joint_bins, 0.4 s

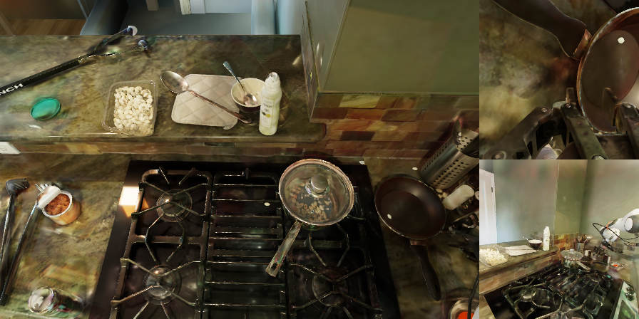R joints -49 41 -5 -78 36 117 -12, 528 -527 88, 40 25 -88, 76 45 47, 33. Camera 230 0 875, 54 4 -84, 6 -100 -1

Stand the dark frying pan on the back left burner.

132 140 129 132 131 135 126 99
